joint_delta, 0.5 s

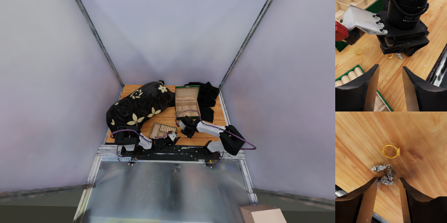R joints 44 76 35 -37 -3 -15, 142 -170 15, 11 17 -98, 86 -51 1, 37. L joints -87 95 20 68 -33 -2, 110 -65 97, 58 -80 -12, -81 -59 -2, 37. Camera -174 -5 949, 51 3 -86, 3 -100 -2

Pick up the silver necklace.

R503510497511504502492 L500500500500500500499
